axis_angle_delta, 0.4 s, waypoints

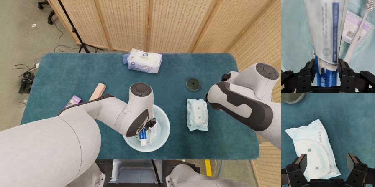R 373 -402 151, 0 0 -100, -31 -95 0, 65. L 237 -26 119, -25 -2 -97, 15 -99 -2, 35. Camera 139 -24 858, 37 1 -93, 3 -100 0

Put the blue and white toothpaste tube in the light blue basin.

right position: 0.0 0.0 0.0; rotation: -0.17 -0.92 -0.36 0.3; gripper: 6.5
left position: 0.8 -2.0 -5.7; rotation: -0.46 0.18 -0.87 3.8; gripper: 0.0
